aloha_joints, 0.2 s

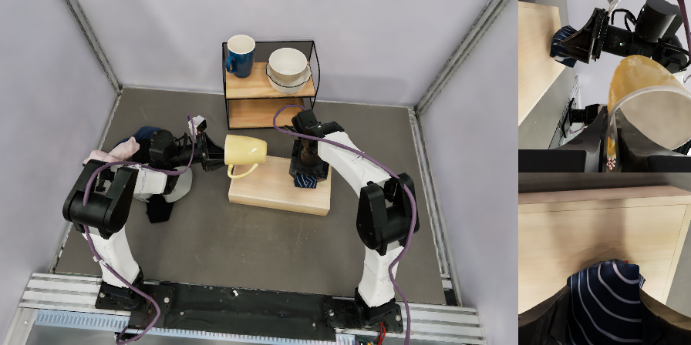R joints 25 115 93 -55 9 31, 372 -144 84, 25 -5 -97, -13 -99 2, 56. L joints -10 109 47 62 62 -92, 364 77 185, 32 -95 -1, 3 1 100, 7. Camera -83 -14 921, 48 1 -88, 7 -100 2
[-0.179, 1.906, 0.817, 1.089, 1.074, -1.600, 0.08, 0.438, 1.998, 1.616, -0.962, 0.156, 0.537, 0.64]

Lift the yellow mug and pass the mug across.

[-0.179, 1.906, 0.817, 1.087, 1.074, -1.598, 0.00, 0.438, 1.994, 1.615, -0.960, 0.159, 0.540, 0.19]
